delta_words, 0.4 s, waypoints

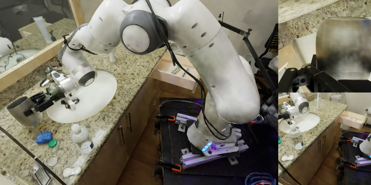R -474 506 371, -68 0 -73, 69 -33 -64, 85. Camera 608, 0 73 68, 100 0 0

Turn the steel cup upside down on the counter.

R up 1 tipnear 37 tipright 40 close 40
